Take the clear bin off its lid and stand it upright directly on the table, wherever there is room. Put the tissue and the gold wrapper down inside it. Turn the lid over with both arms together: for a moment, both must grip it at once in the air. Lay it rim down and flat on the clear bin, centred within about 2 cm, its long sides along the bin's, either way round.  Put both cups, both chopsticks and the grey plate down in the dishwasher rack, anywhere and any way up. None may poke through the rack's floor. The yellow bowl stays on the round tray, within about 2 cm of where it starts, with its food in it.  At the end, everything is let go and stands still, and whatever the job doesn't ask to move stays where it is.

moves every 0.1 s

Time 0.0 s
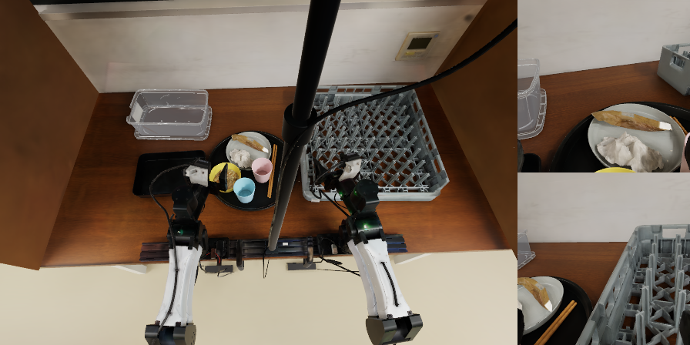C562 R555677364467506594594515531094 L462678362527508596596500473095

R493502501495500498500 L494499507497503504500
R485503502489500496500 L487497513495506509500
R467503505475502491500 L473490530488516521500
R457494509467506488500 L467473542486529532500
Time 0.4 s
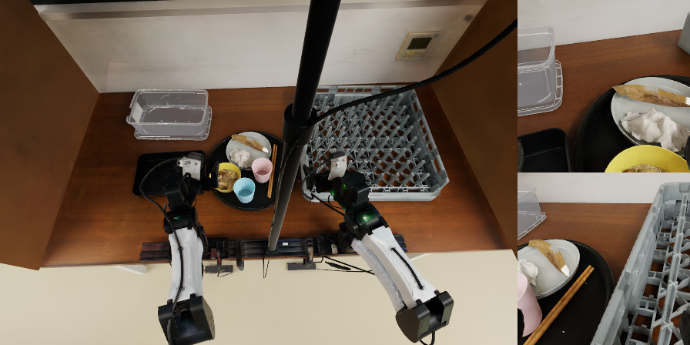C562 R544684363461534585592514537094 L451683368524531592597501474095

R446492515458511484500 L458463558485542543500
R442493520454516482500 L453460566488552550500
R441488522460517487500 L451466566496552551500
R441488521467516493500 L446474565499548551500
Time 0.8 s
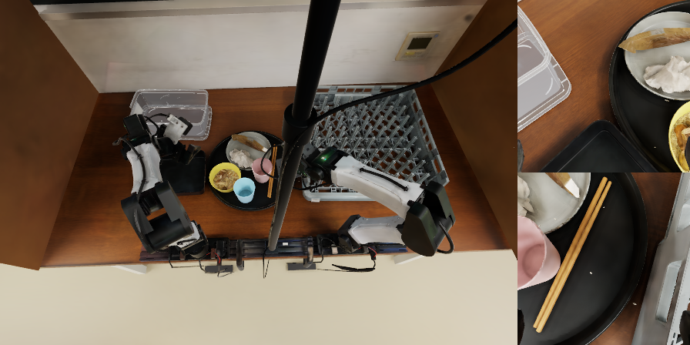C562 R528690365483583553596503527094 L440680384542565563578509438095

R443490517470513496500 L444493560500543549490
R440497513468510497500 L446507553496538546490
R442503509469507498500 L448517550492535543485
R444505506471506499500 L449523550490533542489
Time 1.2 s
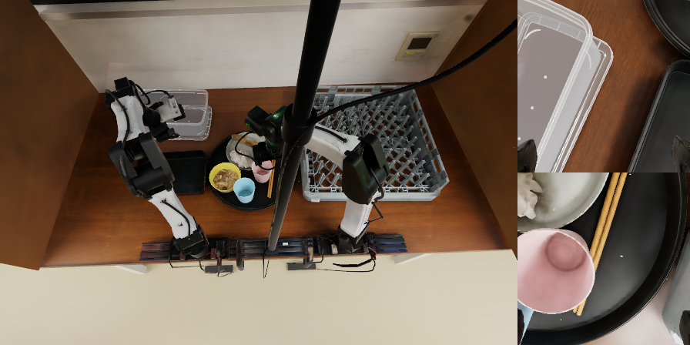C562 R511691370503599514599494515094 L421684404529588536534525410077

R454503504479504501500 L451523545489529538485
R463502503485504503500 L454520540489526535489
R477497500492503504500 L463513531492520528488
R484495500498502505500 L472507524495516522493
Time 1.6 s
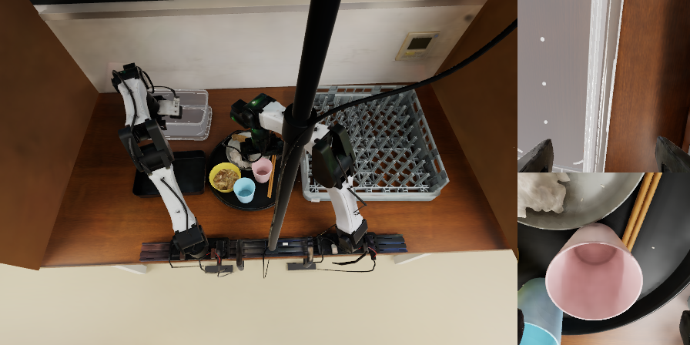C562 R503694371506600497599495513094 L409692415508598518504518402060

R492493499501501505500 L485499512499509513494
R496493500504501504500 L495494506503504506500
R497493499503501504500 L500493502503502502500
R499491498503501503500 L503492501
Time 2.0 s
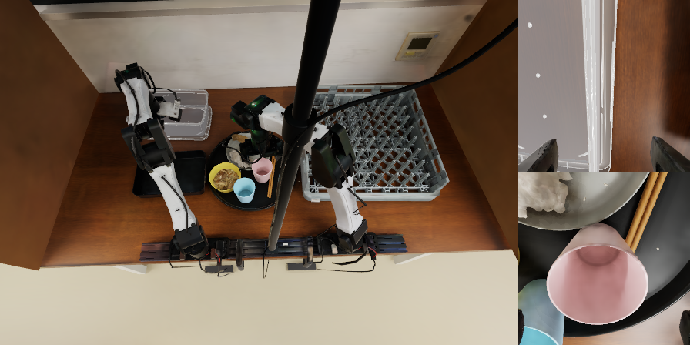C562 R502695371505600496599496513094 L406695416502599516498516401055

R497487498503501504500 L502487502504501501500
R497486499503501504500 L502486503504501501500
R496487499503501504500 L502484503504501501500
R496487499503501504500 L501484503504501501500
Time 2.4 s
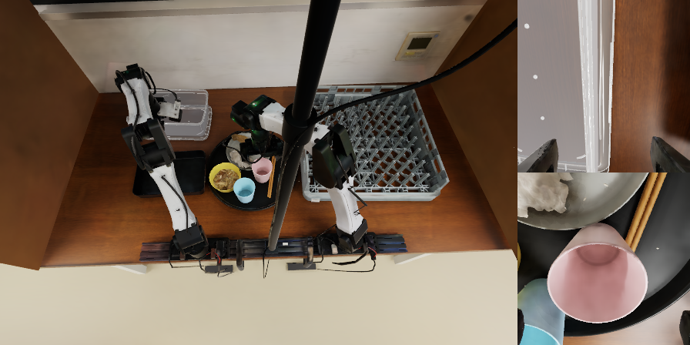C562 R502694371504600497599496513094 L406695416502599515498515401055

R497489499502501503500 L501484503504501501500
R498494499 L502485503504501501500
L501488503503501501500
L501493503
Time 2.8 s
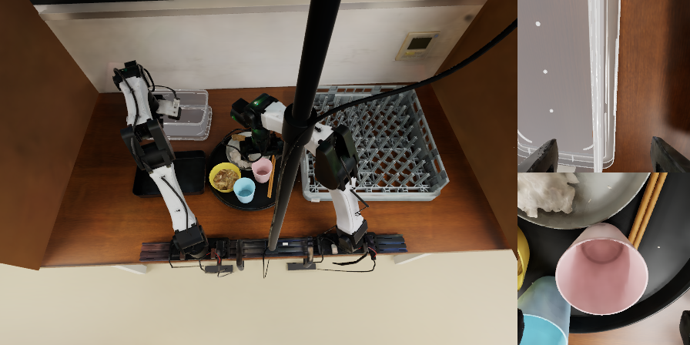C562 R502692371502600499599498512094 L406692416501598518497518402055

L501498503
L501501501
L501503501
L501504500
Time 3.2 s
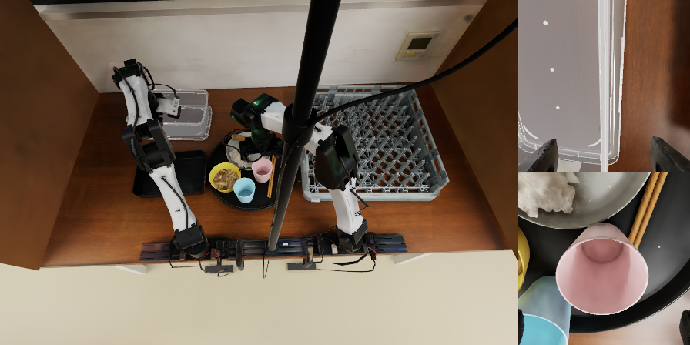C562 R502692371502600499599498512094 L406691417501598520497520402055

L501504500
L501504500
L501504500
L501503500
L500503499
L500503500
L500503500
L500503500
L500503500
L500503500
L500503500
L500503500
R501510498 L496511500500501499495
R503519496 L493519500500502499495
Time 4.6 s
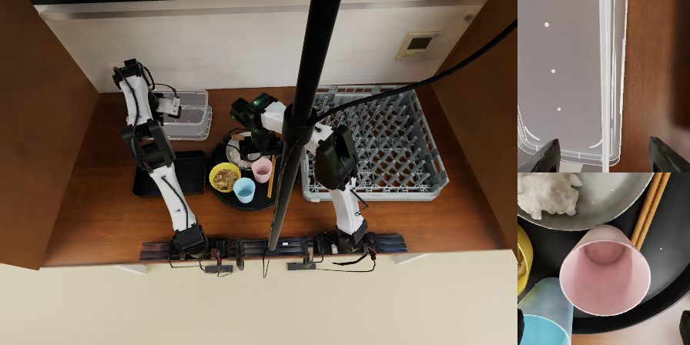C562 R501693371501600500599499512094 L407691418501598520496520402052

R505539493 L493538501
R509552490 L493552501497502499500
R509547491 L494550499496501499500
R509537492 L496545498496500499500
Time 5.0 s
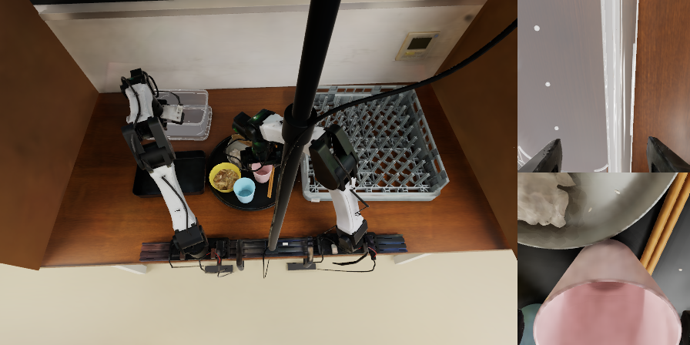C562 R501707370500600500599500513094 L406703421502598522493522403051

R507522494 L496532496496499499500
R507515494 L497520494497499499500
R506509495 L497511494
R506506495 L497507493
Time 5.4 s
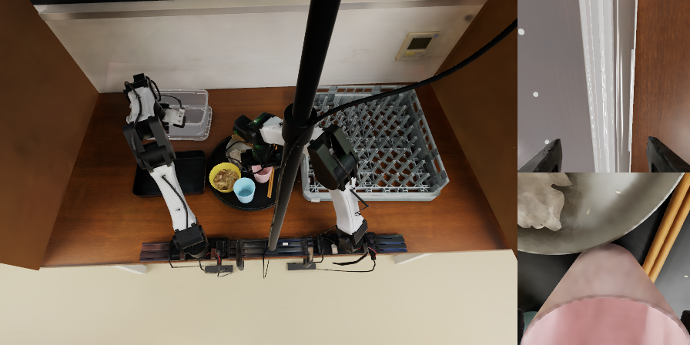C562 R501709370500600501599500513094 L406708421502598521493521402051

R506506495 L497506494
R506506495 L497506494
R506506495498500498476 L496506494498499500460
R506506495499500498476 L497505494498499500460
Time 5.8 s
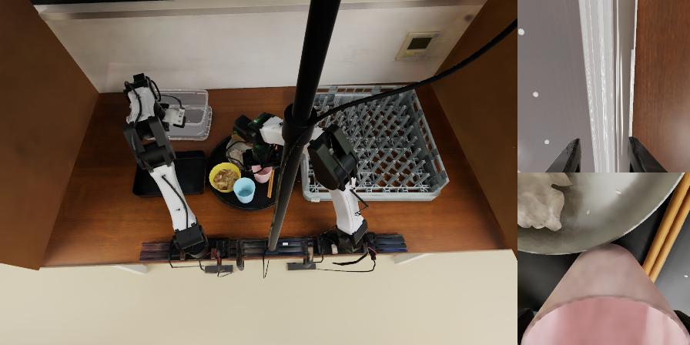C562 R501709370500600501599500513078 L406708421502598521493521402021

R506506495499500498489 L496505494498499500471
R506506495 L496506494498499500488
R506495495 L496504496
R505483496 L497504496
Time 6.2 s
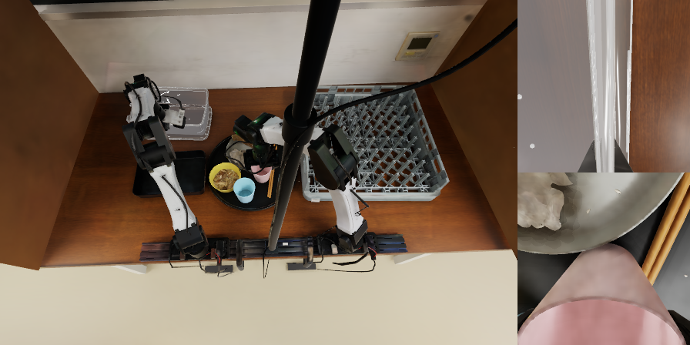C562 R501709370500600501599500513075 L406708420502598520493520402005

R512451501500501499506 L497503496
R515419511504501502500 L497504496
R534401526513501507500 L496498498
R557397534519501509500 L496492499
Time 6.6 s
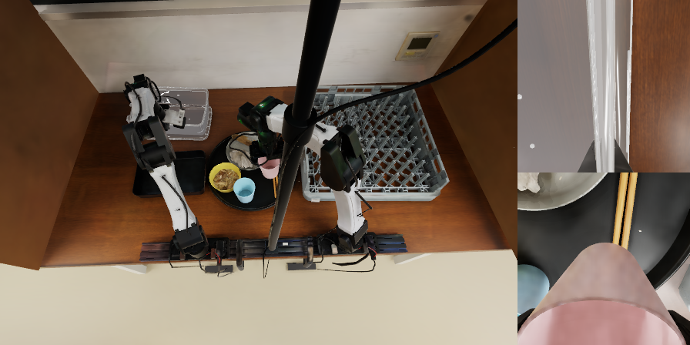C562 R511690368505600496599496511075 L406708420502598519493519402005

R579428537525501507500 L495479500
R586460537530500505500 L494467504502498500496
R591490529528499499500 L487440502509489503496
R592504523524499495500 L480417499515481505496
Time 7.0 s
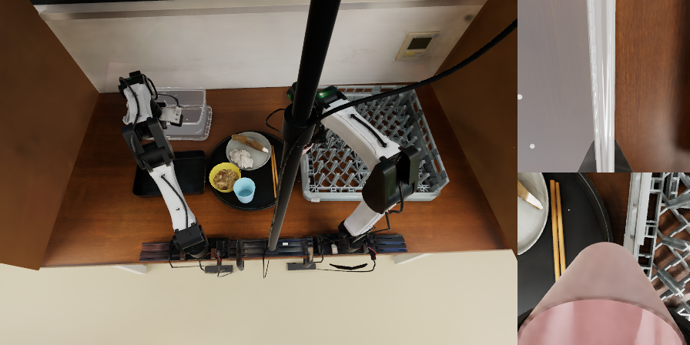C562 R538677380496596527600503504075 L405703416504599514498514401005

R589502522523498494500 L468415481516465506496
R586497520522497495500 L456411471518453508496
R583493519522497495500 L451436461513446504496
R579493518521496496500 L452470455506443499496
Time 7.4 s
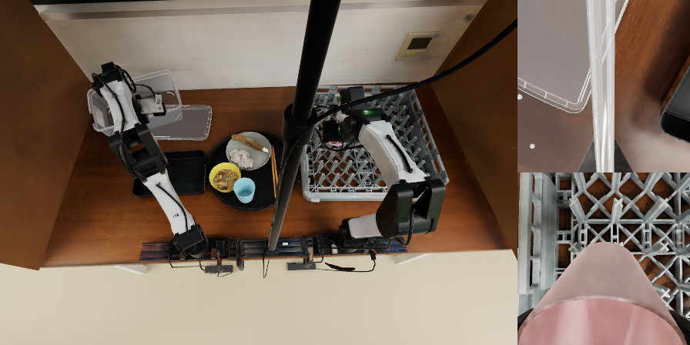C562 R569678388502586551600500497075 L391684406491597523540525412005

R575495517520494497500 L455492455502445496496
R572495517520493498500 L458494456501446496496
R568496516521493499500 L458483459503447498496
R565497517521492500500 L458479458504448499496
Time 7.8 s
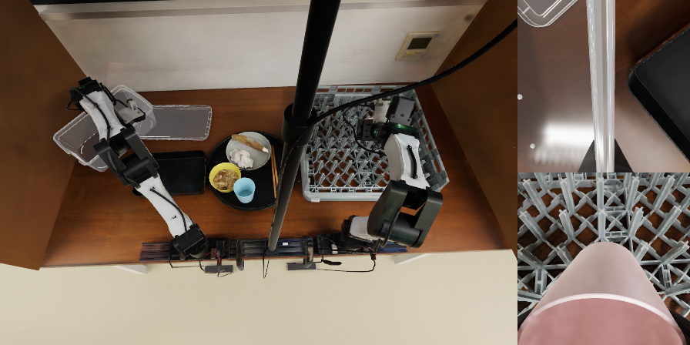C562 R598677394506571570600498492075 L378688390489599512582516445005

R557505516518492501500 L458479461504448501496
R551515516514492502500 L457480464504449502496
R533519511509492502500 L462489472503454503496
R521517508505493502500 L466503478501459502496
